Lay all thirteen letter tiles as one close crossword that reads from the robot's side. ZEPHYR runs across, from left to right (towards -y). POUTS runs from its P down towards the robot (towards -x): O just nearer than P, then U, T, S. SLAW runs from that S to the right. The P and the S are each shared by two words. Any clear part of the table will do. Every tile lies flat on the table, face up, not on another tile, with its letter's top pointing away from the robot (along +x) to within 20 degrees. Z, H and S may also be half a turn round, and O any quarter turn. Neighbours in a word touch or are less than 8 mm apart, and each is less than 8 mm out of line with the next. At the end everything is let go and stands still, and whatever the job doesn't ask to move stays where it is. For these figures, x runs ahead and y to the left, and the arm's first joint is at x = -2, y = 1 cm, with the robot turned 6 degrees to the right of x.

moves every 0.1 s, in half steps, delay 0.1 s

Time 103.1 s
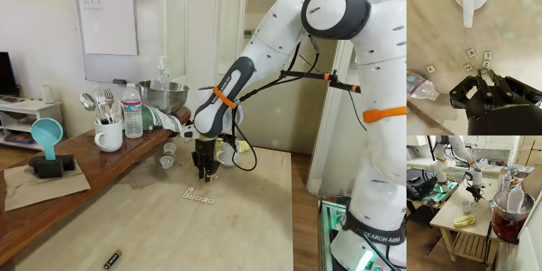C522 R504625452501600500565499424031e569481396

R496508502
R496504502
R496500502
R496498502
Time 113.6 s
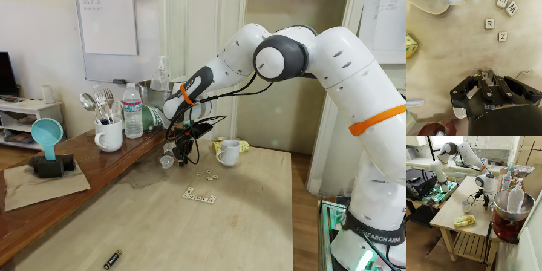C522 R481626483501600499455499411018e551503407

R502500500502500500492
R502500500502500500492
R502500500502500500492
R502494500
R502486500
R502480500
R502472498
R509466487500494500490
R517460475500486500490
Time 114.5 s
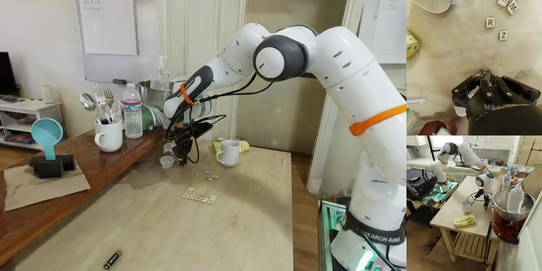C522 R480625484500600499455500411018e551502406

R537460446500464498490
R558464419500446498490
R582468383500422498490
R596470357500404498490
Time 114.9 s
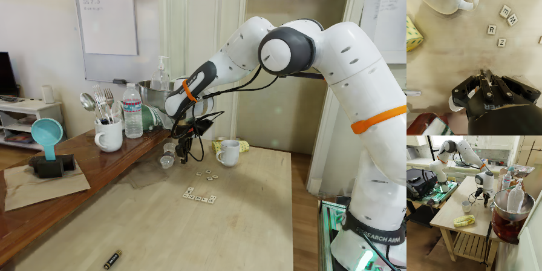C522 R484622478501600500477500403018e555496403

R609474338500392500490
R617474327498386500490
R621476325498382502490
R621478329500380502490
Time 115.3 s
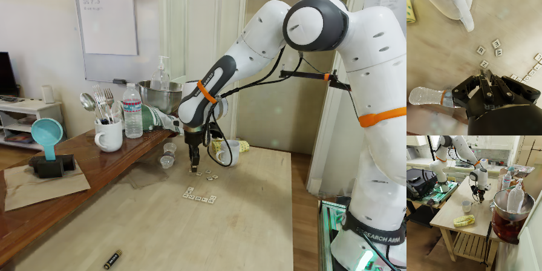C522 R497622457502600499532499405018e565484396

R610482348500382502490
R601486364500382502490
R577492400500396504490
R558500429502408504490
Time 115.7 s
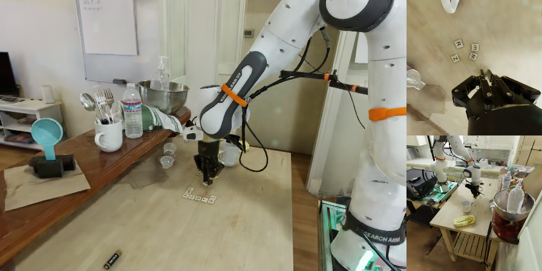C522 R509622437502600499579498439018e576476390

R540504460502432504490
R527506478502450502490
R517504489502468502490
R512502493502482502490
